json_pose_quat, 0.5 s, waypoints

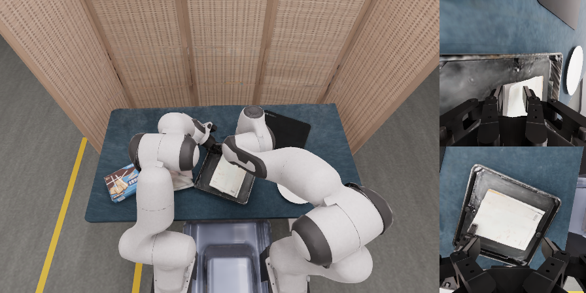R 407 -36 237, -1 9 -100, -100 -5 0, 85. L 528 35 42, -20 -69 -70, -23 -66 71, 30. Camera -126 28 1239, 50 2 -86, 3 -100 -1
{"right": {"position": [0.407, -0.036, 0.237], "rotation": [0.029, -0.724, 0.689, 0.032], "gripper": 0.085}, "left": {"position": [0.528, 0.035, 0.042], "rotation": [0.384, 0.910, -0.145, -0.048], "gripper": 0.030}}

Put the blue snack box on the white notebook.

{"right": {"position": [0.410, 0.017, 0.221], "rotation": [0.048, -0.722, 0.688, 0.053], "gripper": 0.075}, "left": {"position": [0.538, 0.075, 0.092], "rotation": [0.386, 0.910, -0.144, -0.049]}}
